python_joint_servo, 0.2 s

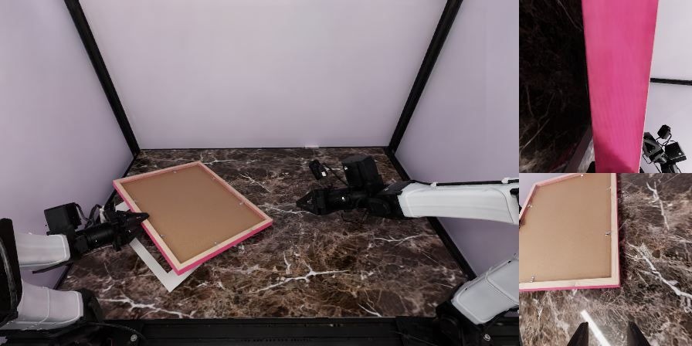R joints 39 86 45 5 -25 19, 298 -104 136, 37 77 -53, 60 -63 -50, 29. L joints 25 71 15 15 66 -52, 271 352 101, 66 -70 -28, 20 -19 96, 19. Camera -177 16 671, 75 1 -66, 0 -100 -1
right.servo_j([0.680, 1.504, 0.794, 0.086, -0.438, 0.332])
right.gripper.move(0.029)
left.servo_j([0.432, 1.238, 0.256, 0.265, 1.147, -0.911])
left.gripper.move(0.019)

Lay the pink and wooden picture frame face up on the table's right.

right.servo_j([0.603, 1.362, 0.709, -0.025, -0.498, 0.275])
right.gripper.move(0.030)
left.servo_j([0.381, 1.063, 0.337, 0.080, 1.108, -0.989])
left.gripper.move(0.000)
